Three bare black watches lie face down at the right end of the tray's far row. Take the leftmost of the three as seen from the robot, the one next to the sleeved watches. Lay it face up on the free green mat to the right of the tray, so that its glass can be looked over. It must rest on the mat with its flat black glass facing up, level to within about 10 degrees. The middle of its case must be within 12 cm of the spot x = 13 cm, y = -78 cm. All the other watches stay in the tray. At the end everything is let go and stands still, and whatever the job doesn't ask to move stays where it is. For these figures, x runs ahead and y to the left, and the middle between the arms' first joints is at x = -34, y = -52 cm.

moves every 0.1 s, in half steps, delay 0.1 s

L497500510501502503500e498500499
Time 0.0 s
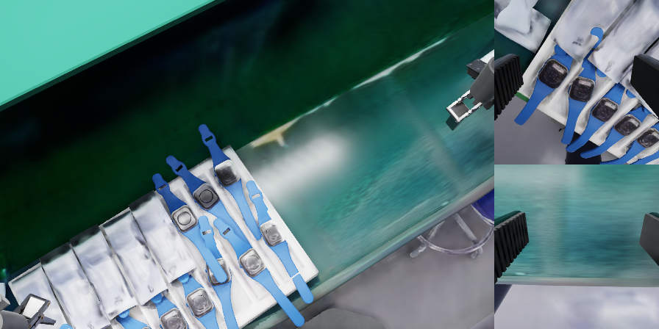C572 R606722346503600494586501552074e655688314 L423706241499600496532504595074e465682215

R495498504 L485492540504508509500e493496503
R495498504 L477488577508516519500e488492504
L477486612510522527500e484492504
L489486640513528529500e481490505
L509490661515534530500e478488506
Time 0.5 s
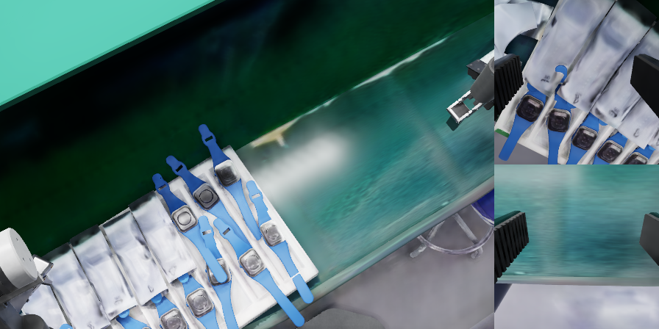C572 R606722346503600494586501552074e655688314 L418704265482598507546502589074e462681215

L535500668514536527500e475486506
L564516666514536523500e475484506
L583532645511534516500e480486507
L599550622509534512500e483486506
L604564599507530509500e484488504
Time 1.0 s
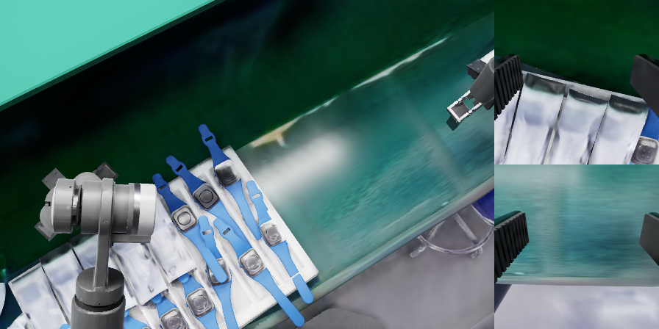C572 R606722346503600494586501552074e655688314 L434709304472592527569500572074e457679216

L596572569501526505500e488490504
L582568546501520503500e491490504
L560554529501514503500e492492502
L532532510499508502500e496496502
L512512503e499496502
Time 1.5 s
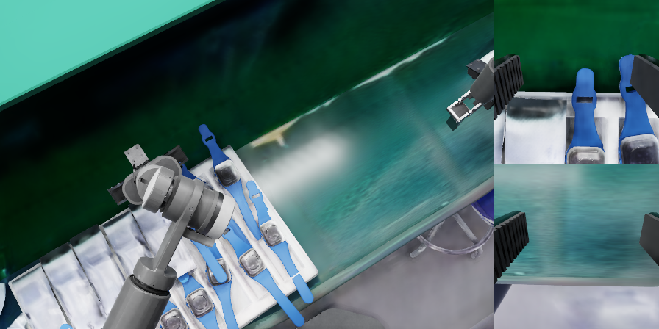C572 R606722346503600495586501552074e655688314 L456726319476591534582500557074e454677216

hold
L499496502
L499496502
L499496502
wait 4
L501508503500500500460
L501514505500502500460
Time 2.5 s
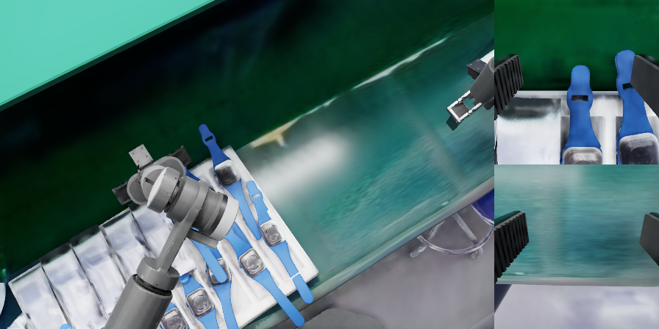C572 R606722346503600495586501552074e655688314 L456727319476591534582500557070e454677217

L502518504500502500470
L502516504500500500489
L501516503
L502514501
L501512498
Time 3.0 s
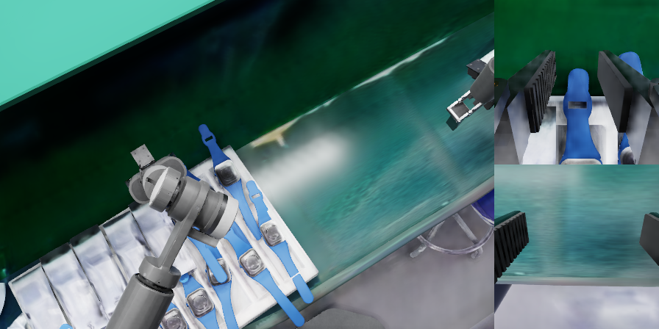C572 R606722346503600495586501552074e655688314 L456730320476591535582500557032e454677216

L500512500
L500510500
L500510500
L500508500
L501508498
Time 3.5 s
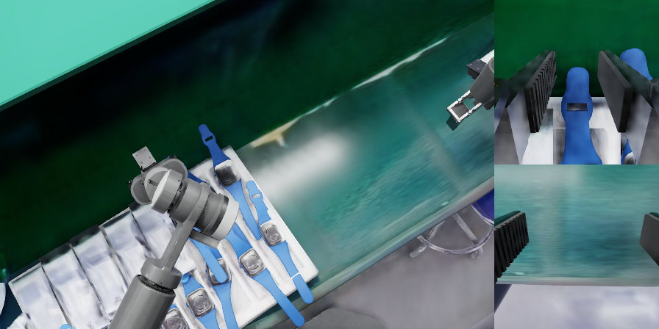C572 R606722346503600495586501552074e655688314 L456733320476591535582500557032e455678216

L500508500
L500508500
L500506500
L501506498
L498506499
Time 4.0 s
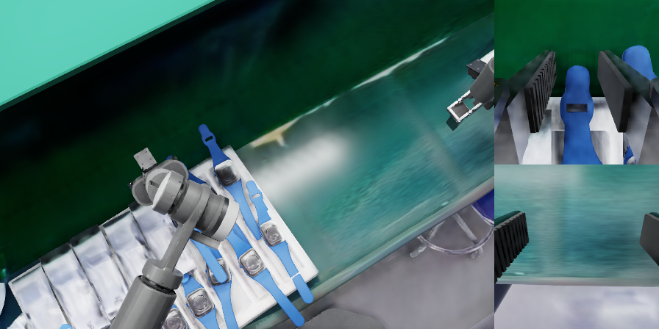C572 R606722346503600495586501552074e655688314 L456735320476591535582500557032e455679215

L500506500
L500504500
L500504500
L498506499
L501506498
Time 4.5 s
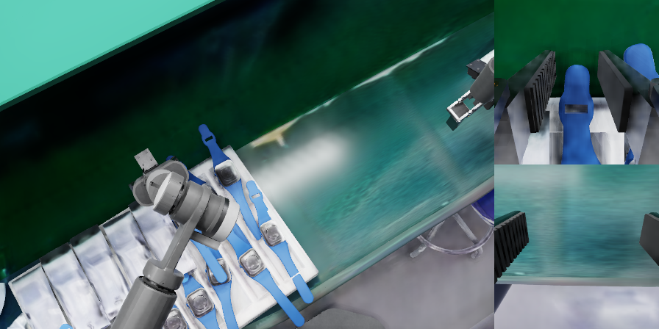C572 R606722346503600495586501552074e655688314 L456736320476591535582500557032e455679215

L501506498
L500506500
hold
hold
hold
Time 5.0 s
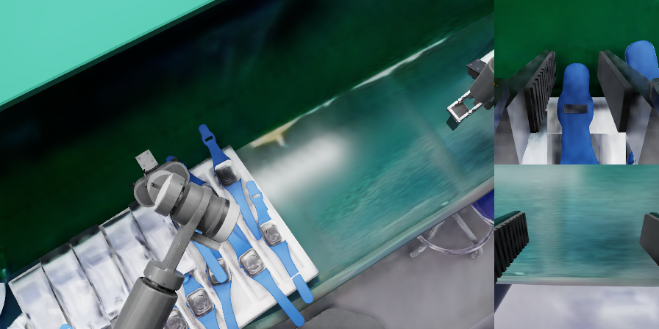C572 R606722346503600495586501552074e655688314 L456737320476591535582500557032e455679215

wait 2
L501502498500502500492
L502506497500502500492
L501506498500500500469
L500502500500500500476
L500500500500500500482
L500500500500500500482
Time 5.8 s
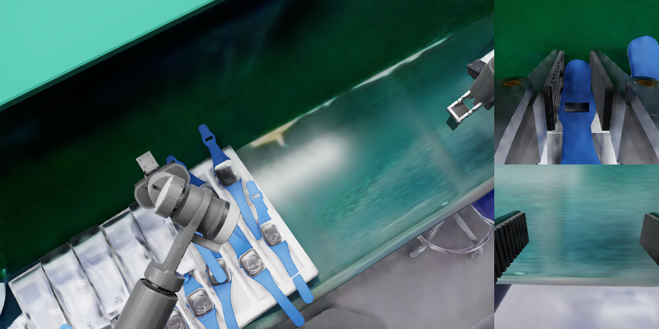C572 R606722346503600495586501552074e655688314 L457738320476591535582500557019e455680214

L500500500500500500482
L505498503500506500490
L508498507500512500490
L507496509500514500490
L507494509500514500490
L503490507500508500490
L501488505500504500490
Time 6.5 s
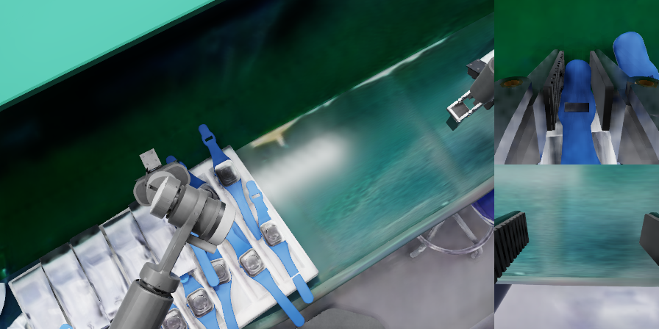C572 R606722346503600495586501552074e655688314 L458737321480591537588500548019e453679214

L500476504
L499466502
L501454503502500497490
L502446504504498493490
L511440509509492482490
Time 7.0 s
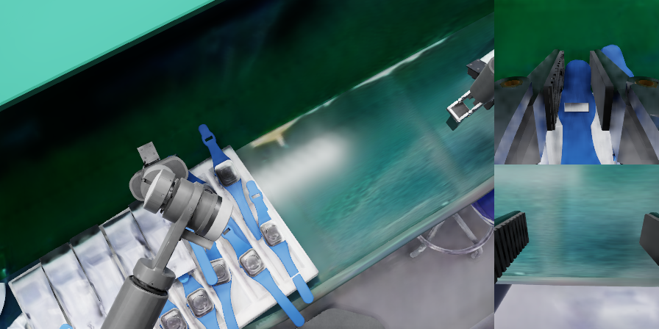C572 R606722346503600495586501552074e655688314 L459729322482591538588498547019e452677216

L520440514512488472490
L525442517514486469490
L531446518514486469490
L534450518514488469490e488498493
L534454518514488469490e485500491
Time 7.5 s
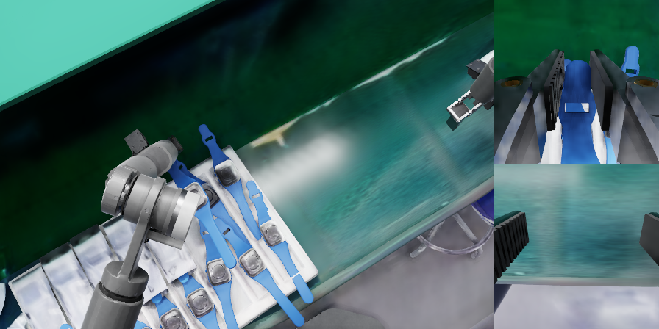C572 R606722346503600495586501552074e655688314 L466715326501589546579471554019e451676215

L528458515511486469490
L530458516511486469490
L535460519514488469490
L535462519515488467490
L535464516512486468490e499518483
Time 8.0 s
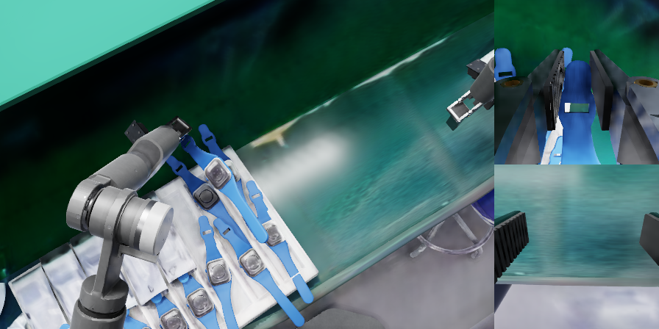C572 R606722346503600495586501552074e655688314 L474703331519579558559443557019e452679213

L535466516512486468490e497518482
L530470516513488470490
L533470515512486468490
L534472513512488468490
L532476512511488469490e508528475
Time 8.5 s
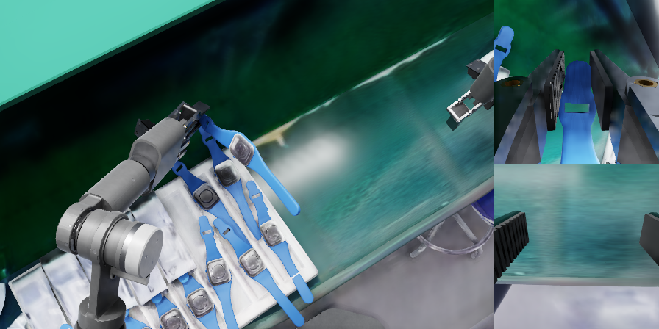C572 R606722346503600495586501552074e655688314 L483694336532563571532423555019e455686208

L528478512510488471490e502524473
L524482510510490476490
L519486507508492479490
L518488506509492482490e505518480
L510496503504496489490e492508486
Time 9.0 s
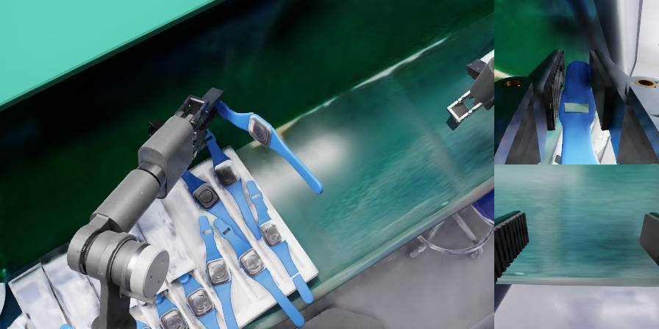C572 R606722346503600495586501552074e655688314 L490687339538547580507413548019e459692204

L502506497
hold
hold
hold
R481504493496500507500e491504495
R426508472484500523500e466516482
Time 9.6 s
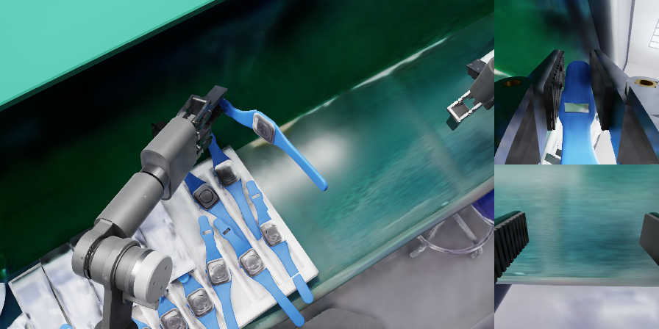C572 R605722346501600494586502552074e651689312 L491687339539545581504412547019e459693202

R357508443468500546500e433526467
R299492415451504566500e405536448
R259458396437508581500e383536430
R252416396430514591500e374530418
R263376410420522594500e371522404
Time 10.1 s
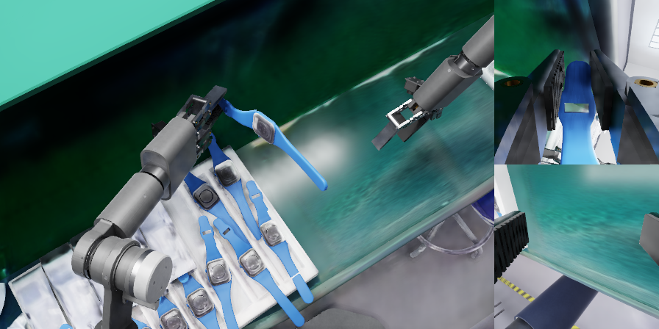C572 R559716328449576460569564535074e634694302 L491687339539545581504412547019e459693202

R298354440415526591500e377508401
R346354473419528582500e389496406
R392374501424526569500e408490417
R433410514440520550500e431486436
R468454511463512527500e460490462
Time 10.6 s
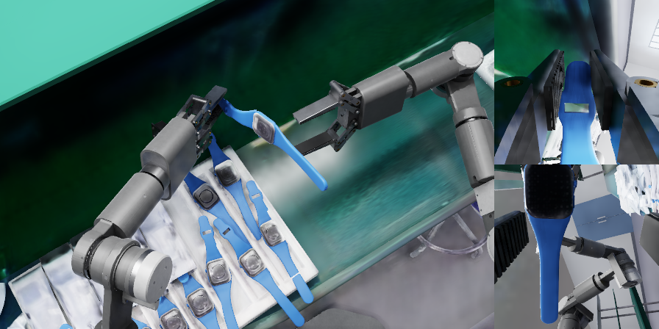C572 R517682321412488455505594465074e607696280 L491687339539545581504412547019e459693202

R488482504484504511500e484496484
R497496501
hold
hold
hold
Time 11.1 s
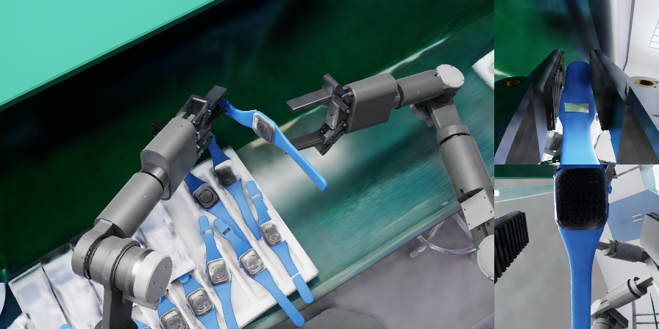C572 R514678322412475460496589454074e602695276 L491687339539545581504412547019e459693202

R486496496e499500497
R462488489503500499500e498498496
R459486487e498498496
R479492492e498498499
R495498497
hold
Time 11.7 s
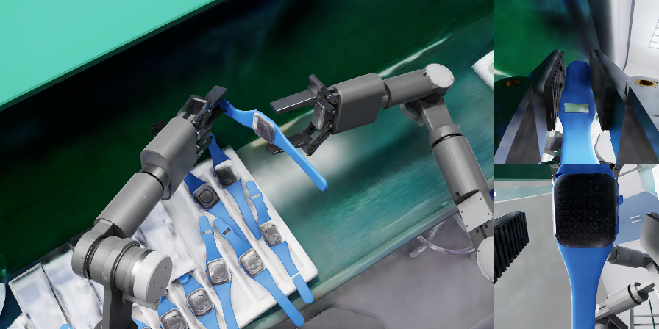C572 R508676320412476460496589455074e602694276 L491687339539545581504412547019e459693202

hold
hold
R500500500500500500460
R500500500500500500460
R500500500500500500460
R500500500500500500460
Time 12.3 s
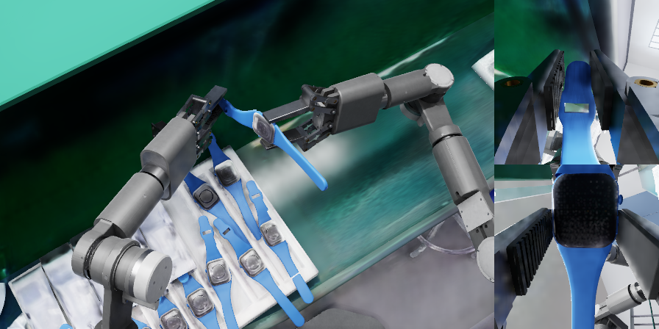C572 R508677320412476460496589455041e602694276 L491687339539545581503412548019e459693202

R500500500500500500461
R500500500500500500461
R500500500500500500461
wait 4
L500500500500500500519
L500500500500500500519
L500500500500500500517
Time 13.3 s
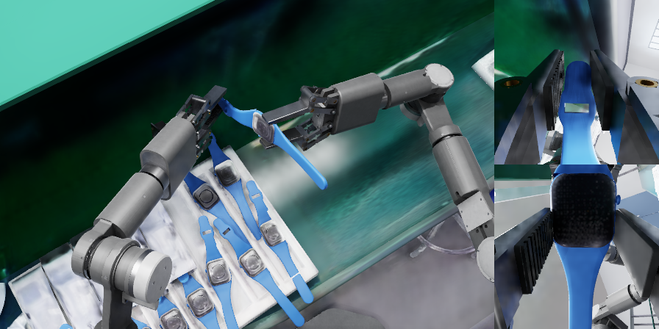C572 R508677320412476460496589455041e602694276 L491687339539545581503412547025e459693202

L500500500500500500506
hold
hold
hold
L496492495500500500539
L491482488500500500539
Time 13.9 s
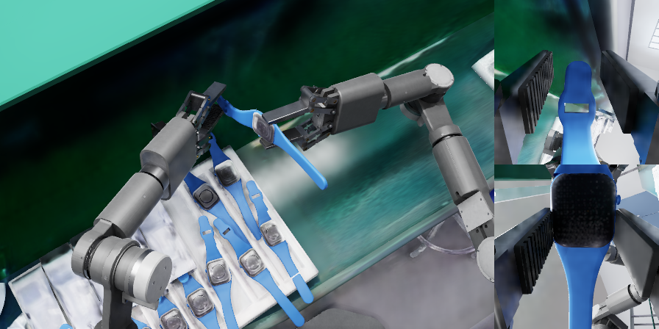C572 R508677320412476460496589455041e602694276 L491687339539545580503412548041e458693202

L486470480500500500528
L483462474500498500509e460486493
L482462475e458486492
L483470478
L490482489
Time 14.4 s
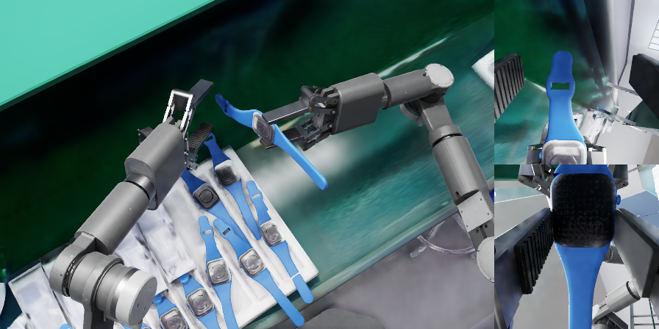C572 R508677320412476460496589455041e602694276 L487679333538545580503412548073e452691200

L497492498
hold
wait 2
R500508493507498497490e505502503
R500532477527494486490e517506515
R507566460553486469490e535510530
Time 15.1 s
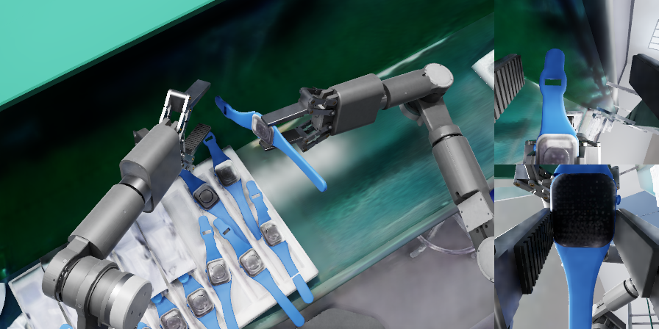C572 R508679318412483457500593462041e605695278 L487677332538545581503412548073e451690200

R527602455575478456490e552512545
R554636467592472448490e568512557
R586652493598470445490e580510562
R618660524604466439490e591506566
R645648554602464438490e595500566
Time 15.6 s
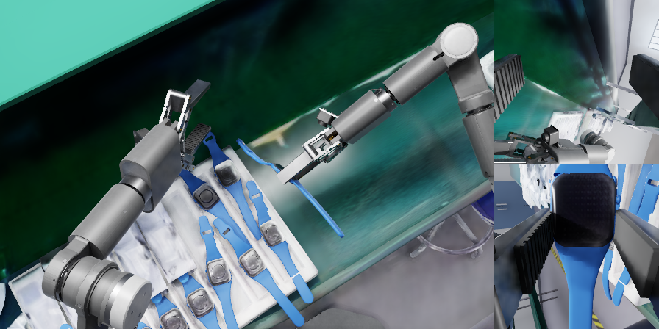C572 R525715312436563455544577546041e621697290 L487677333538545581503412548073e451690200

R658616575595464443490e596494562
R655584583585466448490e591490554
R637552579569472455490e580486545
R606528564550478467490e561486534
R563510540530486481490e539492521
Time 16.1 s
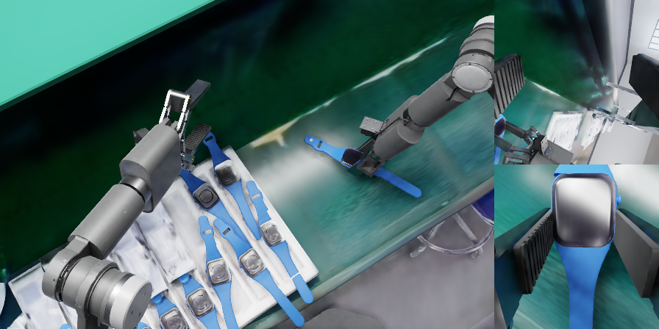C572 R560736330480598502542507591041e640695302 L487677333538545581503412548073e451690200

R524504514510496492490e515496509
R505500503
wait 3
R500502500
R500504500
R500504500
R500506500502500501490
R500506500e515494509
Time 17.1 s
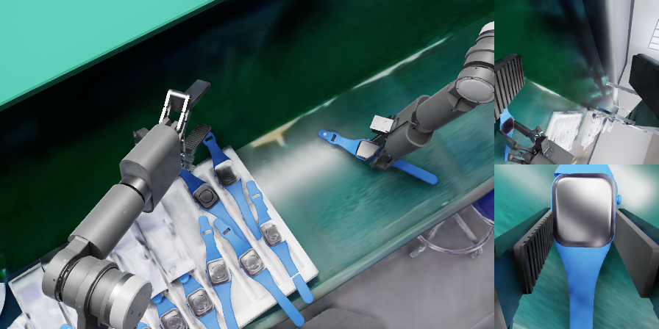C572 R563736333483598507540501592041e644694304 L487677333538545581503412548073e451690200

R501506498e516492512
R503506502
R502506501
hold
R500504500
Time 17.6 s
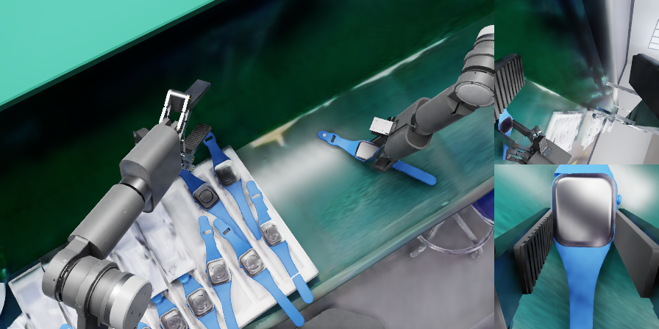C572 R563738332483598507540500592041e646693305 L487677333538545581503412548073e451690200

R500504500e510492511
R500504500e512490512
R503506502
R502506501
R500506500
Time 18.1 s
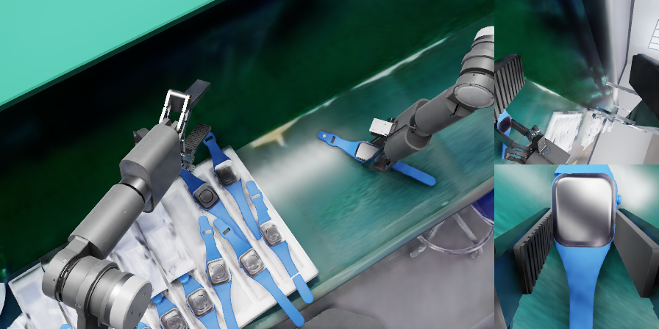C572 R563739332483598507540500592041e648693307 L487677333538545581503412548073e451690200

R500504500
R500504500e510492511
R500506500e512490512
R500500500
R500500500
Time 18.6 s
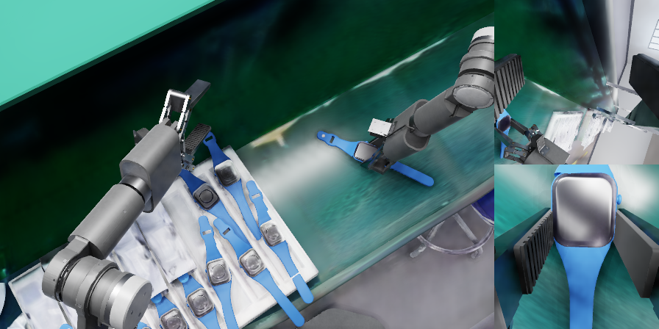C572 R563739332482598507540501592041e649692308 L487677333538545581503412548073e451690200

hold
hold
R500502500500500500515
R500500500500500500515
R501500498500500500514
R500500500500500500507
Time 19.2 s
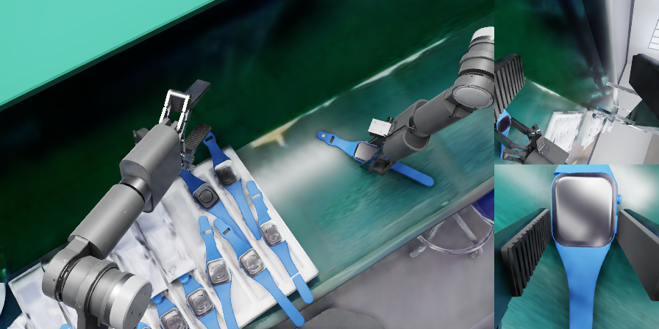C572 R563740332482598507540501592050e649691308 L487677333538545581503412548073e451690200

hold
hold
hold
R500480500500500500522
R500460500500500500522
R497436501500500500516
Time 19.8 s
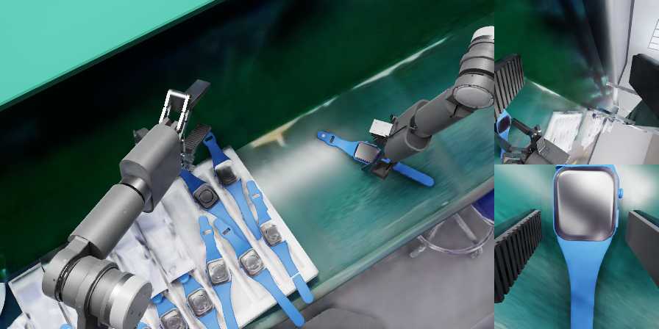C572 R564738332483598507540501592064e648690309 L487677333538545581503412548073e451690200

R498420503502500501505
R495422504e486462536
R495434504e488462535
R499462506
R498486503
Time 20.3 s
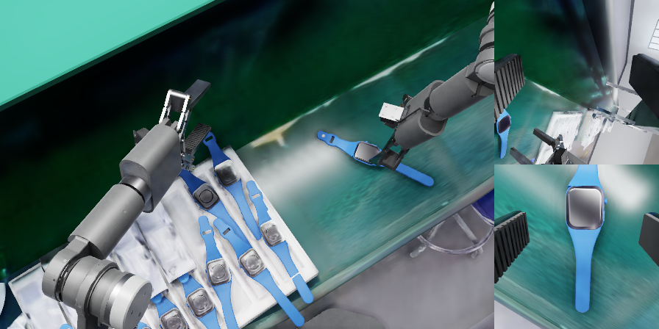C572 R563721332483598507540500592073e644683315 L487677333538545581503412548073e451690200

hold
hold
hold
hold
hold
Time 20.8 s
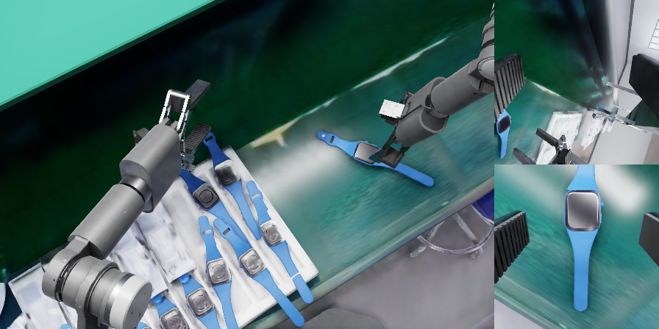C572 R563720333482598508540500592073e644683316 L487677333538545581503412548073e451690200

hold
hold
hold
hold
hold
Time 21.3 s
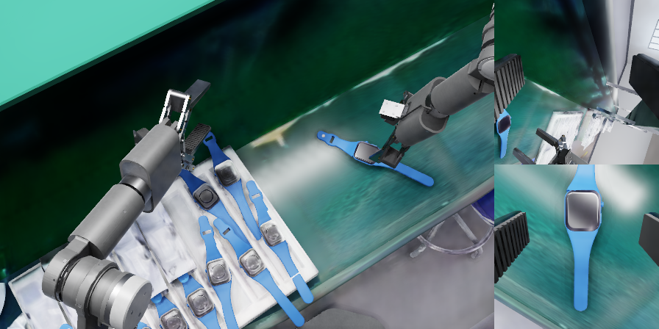C572 R563720333482598508540500592073e644683316 L487677333538545581503412548073e451690200

hold
hold
hold
